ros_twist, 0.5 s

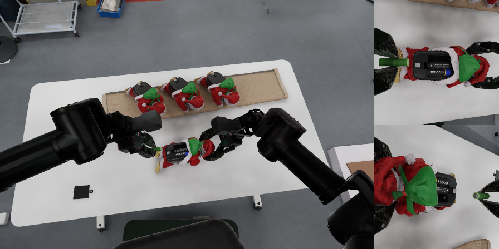R 433 -80 60, -12 63 -77, 98 20 1, 48. L 418 93 122, 3 -39 -92, -99 -14 2, 14. Camera 152 -10 922, 41 -2 -91, -1 -100 1

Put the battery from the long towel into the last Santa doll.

right_twist: {linear: {x: 0.000, y: 0.000, z: 0.000}, angular: {x: 0.00, y: 0.00, z: 0.00}}
right_gripper: {position: 0.004}
left_twist: {linear: {x: 0.024, y: -0.095, z: 0.013}, angular: {x: 0.00, y: 0.00, z: 0.00}}
left_gripper: {position: 0.000}
